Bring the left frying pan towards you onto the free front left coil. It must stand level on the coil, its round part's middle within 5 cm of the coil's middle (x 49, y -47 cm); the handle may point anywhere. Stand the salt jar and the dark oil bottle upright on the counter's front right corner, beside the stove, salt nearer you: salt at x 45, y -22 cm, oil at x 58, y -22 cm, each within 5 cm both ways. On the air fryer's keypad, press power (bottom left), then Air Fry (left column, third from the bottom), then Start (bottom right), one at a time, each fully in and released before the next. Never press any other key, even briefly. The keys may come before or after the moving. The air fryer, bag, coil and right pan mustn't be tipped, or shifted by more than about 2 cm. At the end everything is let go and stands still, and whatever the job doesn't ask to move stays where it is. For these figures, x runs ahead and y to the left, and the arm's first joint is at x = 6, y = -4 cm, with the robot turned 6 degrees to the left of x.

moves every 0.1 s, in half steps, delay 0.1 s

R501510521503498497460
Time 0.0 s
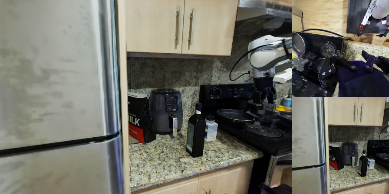C513 R656551405530595499412527462088e645476287

R499520543505498494460
R498536578509496489460
R502548605510496485473
R501562632511496480488
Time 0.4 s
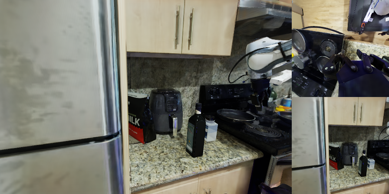C513 R655554411531595503413530461051e644474291

R501568651512496476500
R501568663513496475500
R502568672513496475500
R502566675515496476500
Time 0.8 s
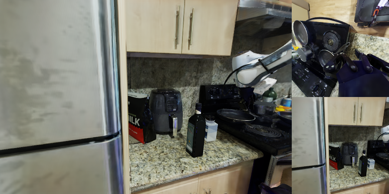C513 R654564430540591511418541460044e640470309

R505566677516496477500
R505564677516496477500
R505564677516494477500
R504560669518494478500
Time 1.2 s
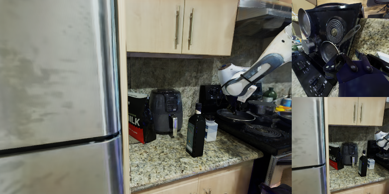C513 R654575453549585519425553460044e636469333

R503556660516496480500
R503546639515496484500
R502538621514498486500
R501524597512498489500
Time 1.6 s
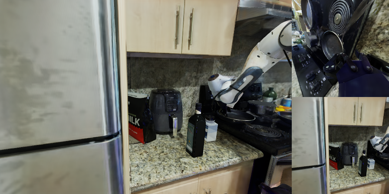C513 R654585474556579526432562461044e632475353

R501514578510498490500
R499504558509498492500
R499498543509500495500
R499494530508500496500
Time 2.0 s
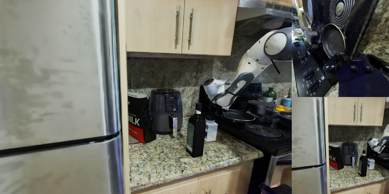C513 R654589483559576528435565461044e631480362

R498492522507500498500
R499490517507500498500
R499490514507500498500
R499492514507500498500
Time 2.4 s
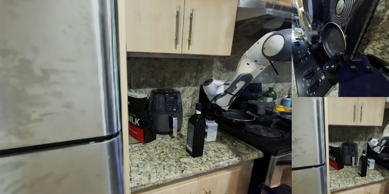C513 R654589484559575529435566462044e631481364

R499492514507500498500
R498494512
R499496507
R499498504
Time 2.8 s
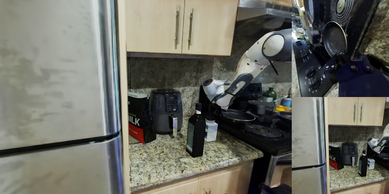C513 R654588486560574531435567464044e630481364

hold
hold
hold
hold
R512512504500500500486
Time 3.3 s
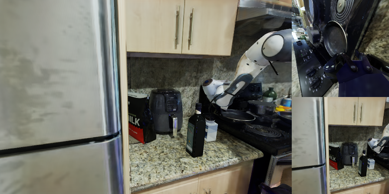C513 R654588486560574531436567464044e630481364

R522526511500500500486
R539546522502500501487
R551564529
R544552525
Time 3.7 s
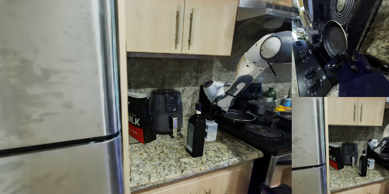C513 R657591488560574532436568464030e631482366

R543552527
R541548529502500504500
R538542526
R538540523
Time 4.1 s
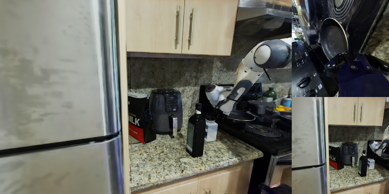C513 R663600491559574532435567464030e632487372

R530530517
R523522513
R514512511
R509506508
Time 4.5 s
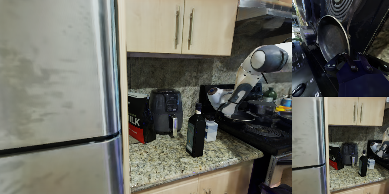C513 R667605493559574532435567464030e633490376

R507502504
R506500502
R507498501
R507498501
R507500501
R506500499
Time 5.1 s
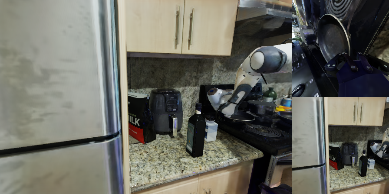C513 R667605494559574532435567465030e633490377

R504500498502500501470
R501500498502500501470
R498500499499500502471
R497500497500502500485
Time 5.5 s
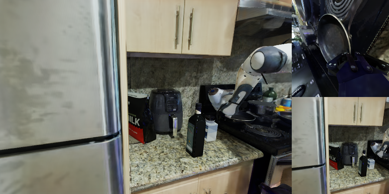C513 R668606494558574533434567465014e633491377

R500492497500502500487
R500492497498500499488
R500492497498500499488
R500492497
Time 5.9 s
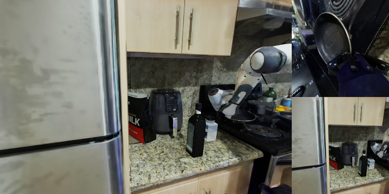C513 R668606494558575533434567465013e633491377

R500492497
R500492497
R500492497
R501492498
R501492498
R503480500
R503468500
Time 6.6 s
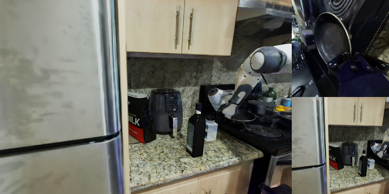C513 R667606494558575533434567465013e633491377

R503448500
R503428500
R504420498
R504422498
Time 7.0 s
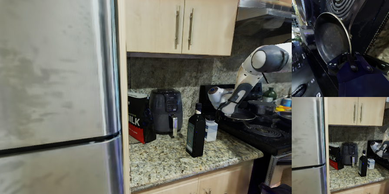C513 R667602494558575532434567465013e634489376

R504442495
R502464494
R504480493
R502488494
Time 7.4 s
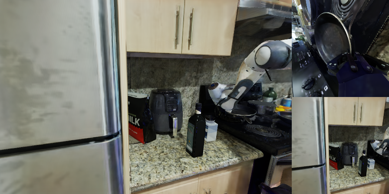C513 R667595495559574533435567465013e634487373

R502488494
R503486497
R503486497
R501486498
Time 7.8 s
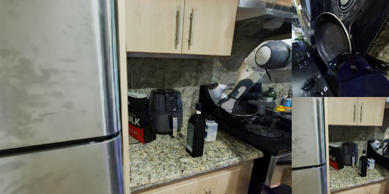C513 R667595494558574532434567465013e634487372

R501490498
R501496498
hold
R501504498
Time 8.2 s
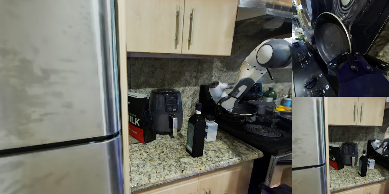C513 R668593494558575533434567465013e634486371

hold
hold
hold
hold
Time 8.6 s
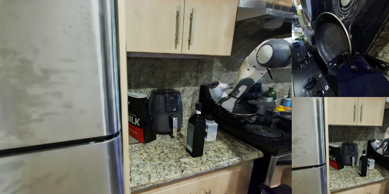C513 R668594493558575532434567465013e634486371

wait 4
R499500504
R499500504
R504502485
R511502465
R518504437
R522504412500500503490
R520498413
R520494406
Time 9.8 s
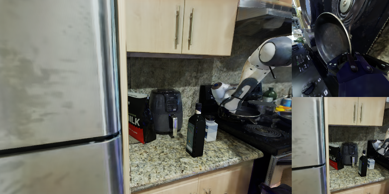C513 R671596487558576530433565464013e635484368

R520494403
R521494398504498501490
R513494420
R515494419
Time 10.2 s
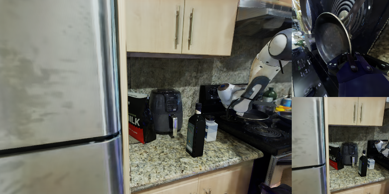C513 R675596474558576529433565463013e636479361

R516494417503498503490
R521494408
R517494426
R518492421
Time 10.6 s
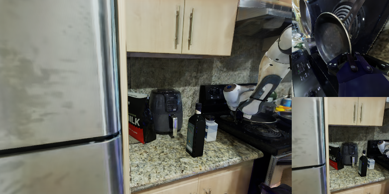C513 R678597463557577528432564462013e638475354

R517490419506498502490
R518490421506498502490
R517500426
R512508438
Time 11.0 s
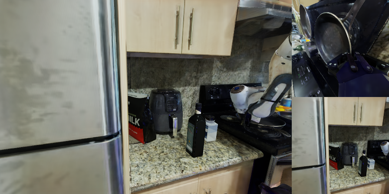C513 R681598452556578528432563462013e639473347

R508512449506498499490
R501508467
R498510483506498499490
R497508495507498501490
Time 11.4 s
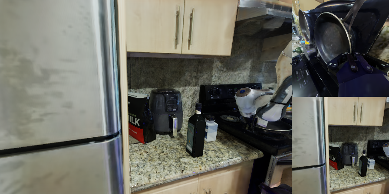C513 R683602444556578527432562462013e640472344

R500510500507498501490
R502514501507498501490
R503514503
R502518504
